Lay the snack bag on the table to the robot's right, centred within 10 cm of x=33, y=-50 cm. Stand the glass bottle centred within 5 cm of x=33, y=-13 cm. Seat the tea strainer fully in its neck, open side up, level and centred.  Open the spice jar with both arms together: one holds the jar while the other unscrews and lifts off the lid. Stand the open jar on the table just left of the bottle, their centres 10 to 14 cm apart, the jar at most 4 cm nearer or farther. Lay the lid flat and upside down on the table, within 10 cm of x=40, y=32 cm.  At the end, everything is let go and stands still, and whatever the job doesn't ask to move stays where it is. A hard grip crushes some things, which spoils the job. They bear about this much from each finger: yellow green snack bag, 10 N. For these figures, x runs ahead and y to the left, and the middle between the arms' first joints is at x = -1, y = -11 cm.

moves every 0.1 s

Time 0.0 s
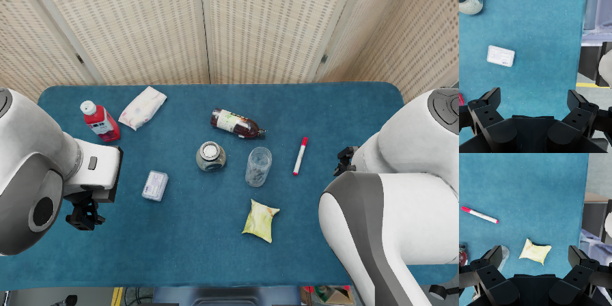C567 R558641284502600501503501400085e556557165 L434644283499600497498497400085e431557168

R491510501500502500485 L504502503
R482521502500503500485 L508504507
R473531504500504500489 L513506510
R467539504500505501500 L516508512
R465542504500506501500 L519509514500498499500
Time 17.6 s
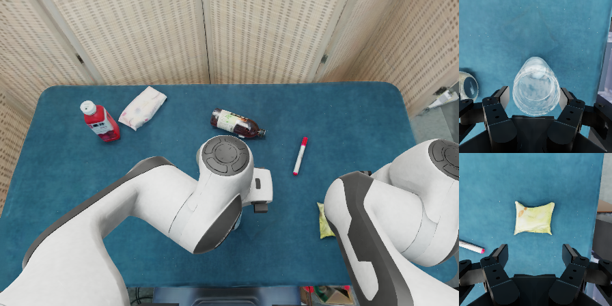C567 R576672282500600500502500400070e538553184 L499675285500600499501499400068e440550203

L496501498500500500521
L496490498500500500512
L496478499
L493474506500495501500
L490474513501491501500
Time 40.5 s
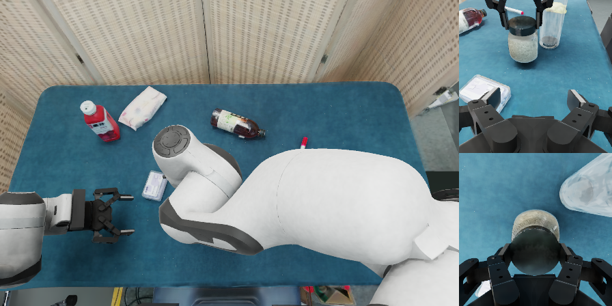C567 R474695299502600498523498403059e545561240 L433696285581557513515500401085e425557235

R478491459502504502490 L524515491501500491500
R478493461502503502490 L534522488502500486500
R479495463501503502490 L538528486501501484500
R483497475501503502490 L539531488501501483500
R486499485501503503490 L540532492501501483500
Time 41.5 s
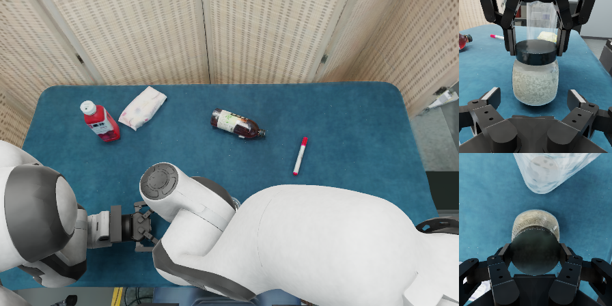C567 R471697283503600499518498402059e542558234 L459707281594531514515500401085e430571259

R487500504501500503490 L516511508501500494500
R487500504501500503490 L512508507501499495500
R487499504 L510507506501499496500
R487499504 L510507506501499496500
R488500504 L510507505501500496500
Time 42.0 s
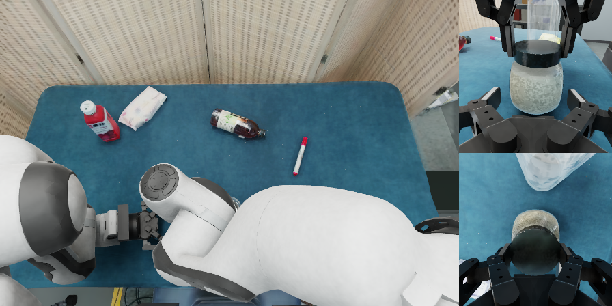C567 R469697283501600500518499402059e542558234 L463708282595529515516499401085e431574261

R491500503 L511508505501500497500
R493500504 L511508505501500497500
R496500504 L510508505501500497500
R498500503 L507508504
L505508503
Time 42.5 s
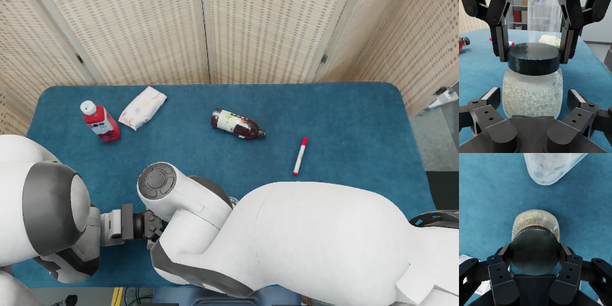C567 R467697284500600500518500402059e542559235 L465708283595528515516499401085e431574262

L504508503
L503507503
L503507504
L503506503
L502505502
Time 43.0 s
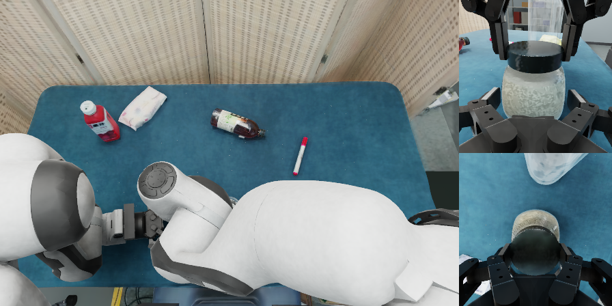C567 R467698284499600499518500402059e542559236 L466710283595527515515500401085e432576263

L501503501
hold
L499498501
L499497501
L499497501
L499497500
L500497500
L500497500
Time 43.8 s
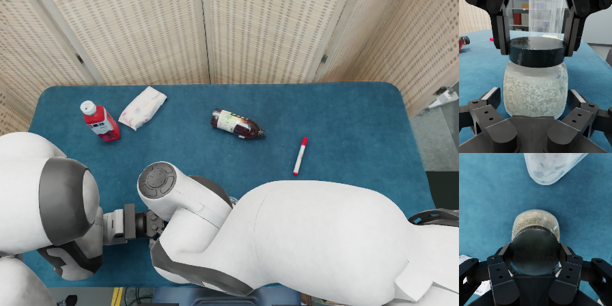C567 R467698284500600499518499402059e542559236 L466711284595526515515500401085e432578265

L500497499
L501497499
L501497499
L501497499
L500498499
L500499498
L500500498
hold
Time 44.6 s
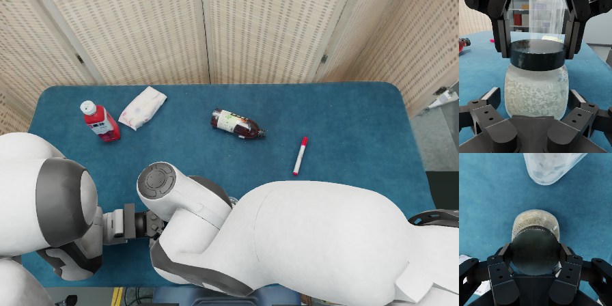C567 R467698284500600499518499402059e542559235 L466710284595525515516500401085e432577264

hold
hold
hold
hold
L500500499500500500460
L500500499500500500460
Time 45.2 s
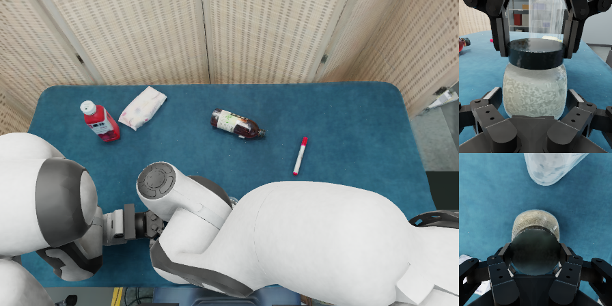C567 R467697284500600500518500402059e542559235 L466710284595525515516500401077e432577264

L500500499500500500460
L500500499500500500460
L500500500500500500460
L500500500500500500460
R500500499500492500490 L500500500500500500460
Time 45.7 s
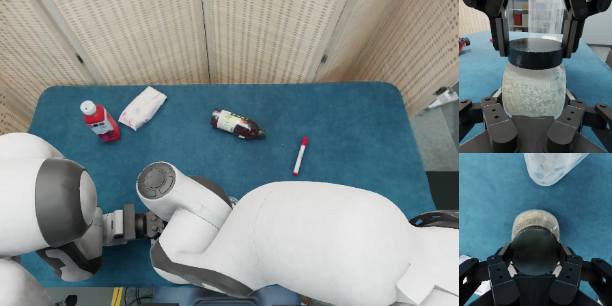C567 R467697284500600500519500402059e542559235 L466710283595525515516500401066e431577264

R500500499500484500490
R500500499500468500490
R500501500500456500490
R500501500500445500490
R500502500499437500490
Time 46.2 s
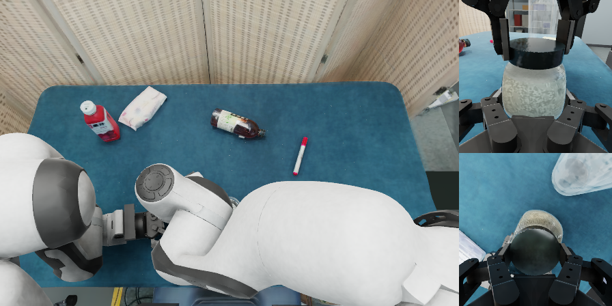C567 R468697284501600501560500420059e543559235 L467710283596525515516500401066e431577264

R499503500498433501490 L499502500
R498503500498431501490 L498503499
R498504500498434501490 L498503500
R497504500498438501490 L498503500
R497504500497458501490 L498503500
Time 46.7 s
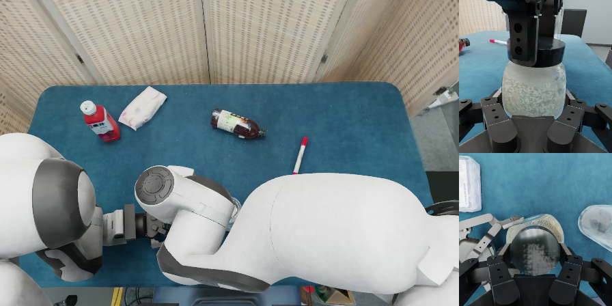C567 R468696284501600502599499489059e546560238 L467710283595526515516500401066e431577264

R498504501497476501490
R498500501497488501490
R498496502497494501490 L500498501
R498492502497496501490 L500498501
R498491502497498501490 L500498501
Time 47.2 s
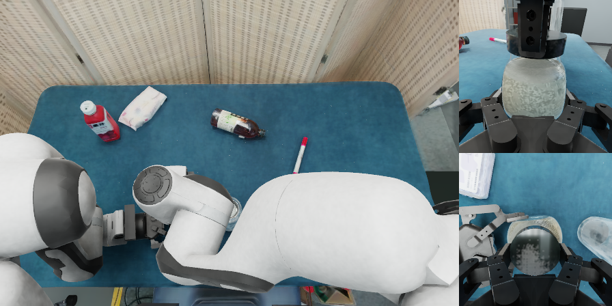C567 R468695283501600502600498504059e548559238 L466711283595527515516500401066e431577264

R498490502497499502490 L500498501
R499489502497500502490 L501498501
R499488501 L501498501
R499488501 L501498501
R499490500 L501499500
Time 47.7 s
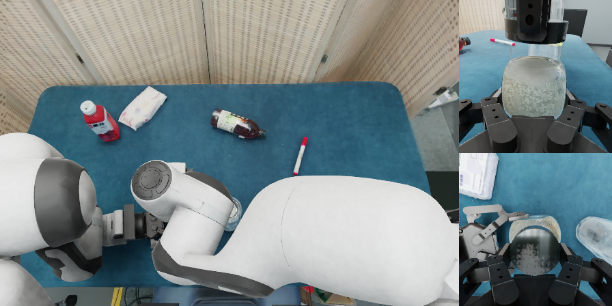C567 R468691284501600501600499504059e548558236 L466710283595526515516500401066e431577264

R499493500
R499496500
hold
hold
hold
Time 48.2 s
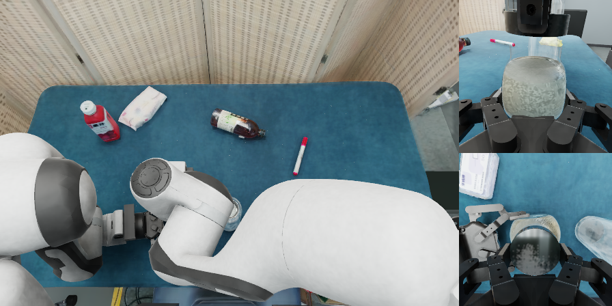C567 R468690284501600501600499504059e548558234 L466710283595525515516500401066e431577264

hold
hold
R498500500
R498500500
hold
hold
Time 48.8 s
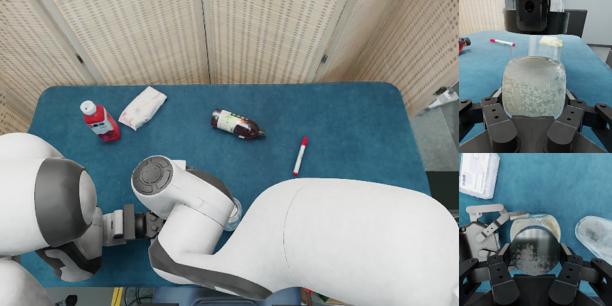C567 R468690284500600500600500504059e549557234 L466710283595525515516500401066e431577264

R495493501499499508490 L500500500500500500519
R491485503498498516490 L500500500500500500519
R490478505498498523490 L500500500500500500519
R493477507499498526490 L499501500500500501513
R496479507500498527490 L484499498
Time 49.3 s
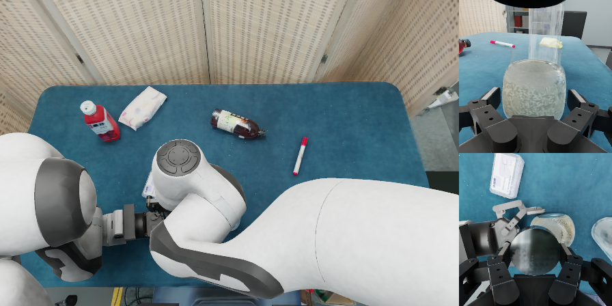C567 R464682286479598495598521506059e556557233 L466710283596525515516500401085e431577264

R494480505500498528490 L471495496
R490480503498498530490 L459491495
R487477502496498532490 L454487496
R485475502495497533490 L456480500
R484473502495497534490 L460475503500498499500
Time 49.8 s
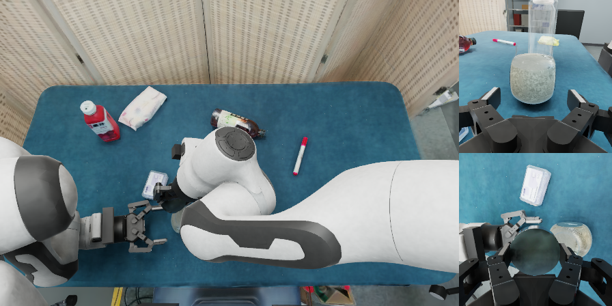C567 R462674290451587493587549508059e575562239 L452707281596526515516500401085e425576262

R485475501495498532490 L472465511500498497500
R486477500496498530490 L481458517500499496500
R487480500496498527490 L488453520501499496500
R489487497497499520490 L494464516
R491489498497499519490 L495463516500499497500
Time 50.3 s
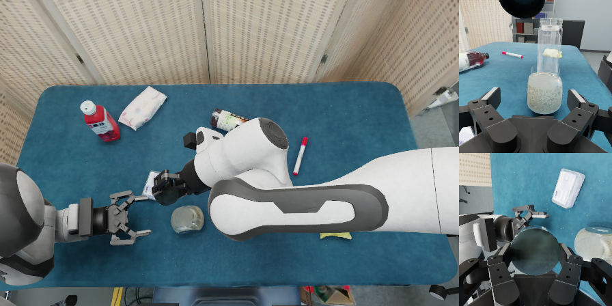C567 R459666293429569487569572507059e594577248 L445694286596521516517501401085e421569255

R491490501498499518490 L495461516500498497500
R492489503498499520490 L493456518500498496500
R494492503498500517490 L493463515500498497500
R494491506498500518490 L493461516500498497500
R494490507498499518490 L493459517499499497500
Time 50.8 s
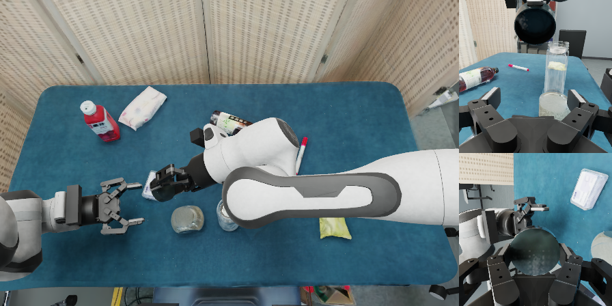C567 R458662295418556484556583506059e603590252 L443681292597516518518501402085e420564247

R493488509498499520490 L492455519499499496500
R493491507498499517490 L493463515
R494491507497499518490 L494462516500498497500
R494491508497498519490 L495460516500498497500
R494490508497498520490 L496458516500498496500
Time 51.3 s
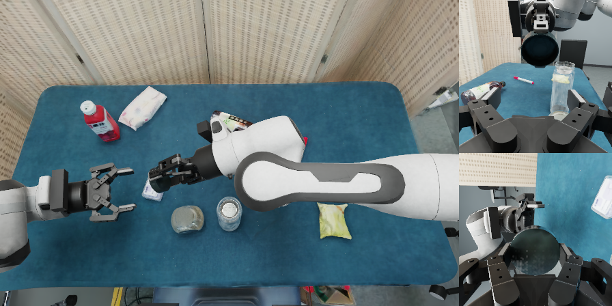C567 R457657299410539483539592505059e610605256 L441667298598511519519500402085e420559240

R494488511496497523490 L502454517500498495500
R494485512496497526490 L508453518501498495500
R494489509496498522490 L509464514500498496500
R493488509496498524490 L519469513500497495500
R493489508496497523490 L525475512500496495500
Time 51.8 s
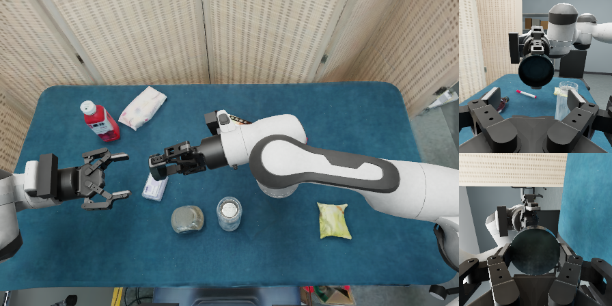C567 R456651305403516480516599503059e614626257 L442654302598505519519501402085e420556232

R492490507496497521490e496556504 L528480510500496495500
R493495504496498516490e495534504 L529486507500497496500
R493501500497499510490 L526491506500497497500
R492505496498499504490 L523494506499496498500
R492507494 L517497506499496499500
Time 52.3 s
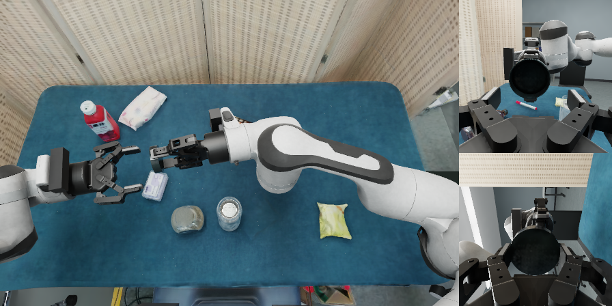C567 R457647307402500479500600501059e614636258 L450650304598500519519501402085e422555230

R492508494e495489506 L515499505499496500500
R492508494e494486507 L513500506499496501500
R493509495 L514500506499496501500
R495510497500499497490 L515500506499496501500
R498508499501500497490 L515500506499496501500
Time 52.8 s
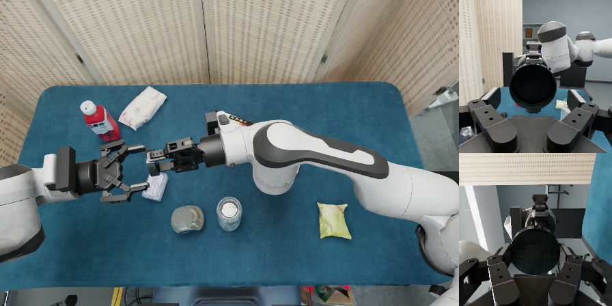C567 R454648306403498477498600499059e613634259 L454649305598499519519501402085e422555230

R501505501e498477502 L514500506499496501500
R502503501e499480501 L511500505499496501500
R502502501 L508500504499496501500
L506500504499496501500
L506500504499496501500
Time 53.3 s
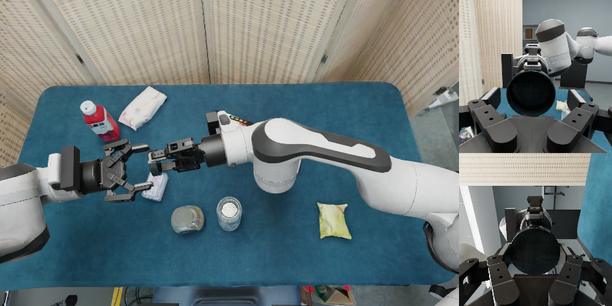C567 R455650306402501478501600501059e613629259 L456649305598499520520501402085e423554229

R499498498 L506500504499496502500
R499497498 L505500503499497501500
R499497499 L504499501
R500497499 L502499500
R500497500
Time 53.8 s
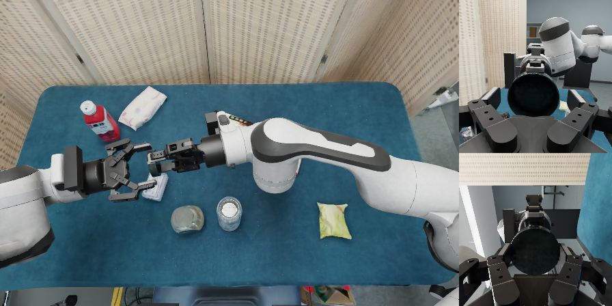C567 R455650306402501478501600501059e612628259 L457649306597500523523500403085e423554227

R500497500
R500497500
R500497500
R500497500
R500497500
R500497500
R500498500
hold
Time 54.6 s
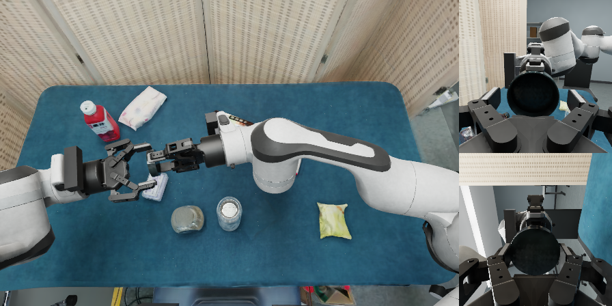C567 R454649306402500478500600500059e612629259 L457649306597500523523500403085e423553227

hold
hold
hold
hold
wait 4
L499500501500500500460
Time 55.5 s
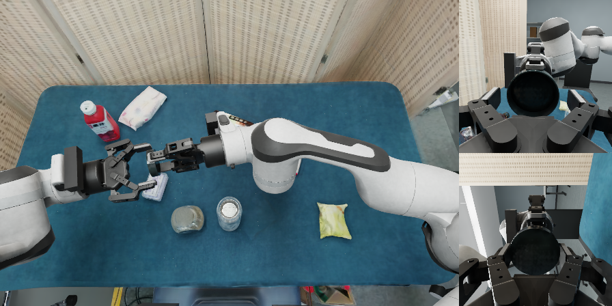C567 R455649306402499478499600500059e612630259 L457649306597500523523500403083e423553227

R500500500 L499499501500500500460
L499499501500500500460
Re498489501 L499499501500500500460
Re498487501 L500499501500500500460
L500499500500500500460
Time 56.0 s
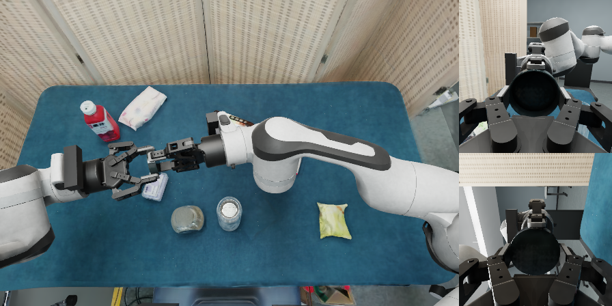C567 R455649306402498479498600500059e612629259 L457649306597500523523501403059e423553227

R499501499500499499526 L500500499500500500460
R499501499500499499526 L500500499500500500460
R499501499500499499526e496483502 L486503496499500507490
R499501500500500498519e496482502 L472507494498501515490
R513500503500500498510 L461510491497502521490
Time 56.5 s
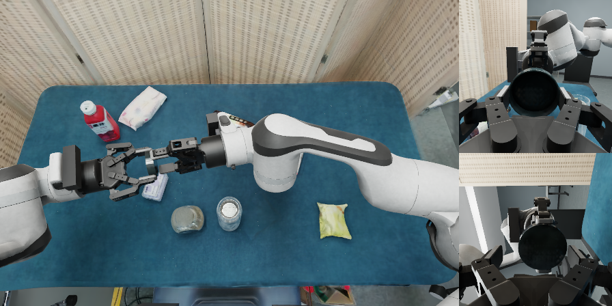C567 R455648306402498478498600499084e613626259 L454652306597507522522500403059e423553225

R527498507 L454510490497502525490
R540495510 L454511490497501525490
R550493511 L458513490498501525490
R552491510e524482468 L462518490498502525490
R550489508e522482468 L465523491497503525490
